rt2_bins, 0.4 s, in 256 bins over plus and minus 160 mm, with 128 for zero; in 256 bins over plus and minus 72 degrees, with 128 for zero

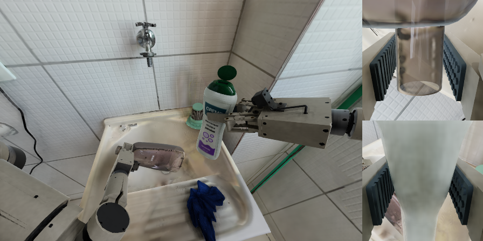R 612 -92 243, 59 70 -41, 76 -64 0, 34. L 632 217 25, 74 36 -57, -67 39 -63, 32. Base. Camera 376 -2 445, 71 0 -70, 0 -100 0

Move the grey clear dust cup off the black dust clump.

0 128 128 128 128 128 128 255 131 121 141 138 121 119 255 128 128 128
